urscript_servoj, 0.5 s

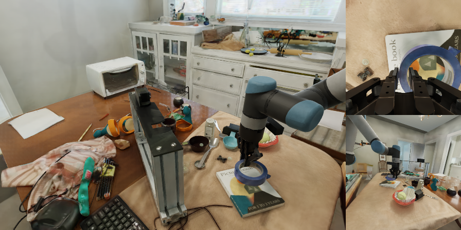R joints -191 -71 121 -139 -90 111, 507 39 93, -1 0 -100, -85 53 1, 18. Camera 302 568 594, 63 -58 -52, -68 -73 -3
servoj([-3.3310, -1.2351, 2.1051, -2.4288, -1.5721, 1.9415])
rq_move(201)

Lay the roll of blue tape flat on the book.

servoj([-3.3210, -1.2537, 2.1314, -2.4450, -1.5722, 1.9359])
rq_move(255)
